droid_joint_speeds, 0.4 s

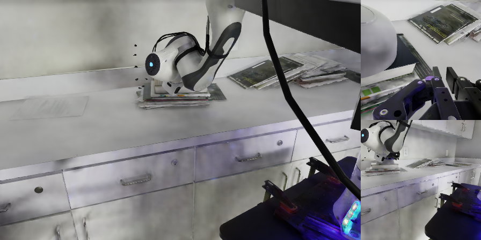R joints 23 38 -12 -101 -74 116 -67, 701 -61 141, 33 -87 -36, -84 -45 32, 16. Camera -155 640 504, 74 -50 -45, -56 -83 0

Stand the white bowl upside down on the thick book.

[0.00, 0.00, -0.01, -0.01, 0.00, 0.00, 0.01, 0.82]
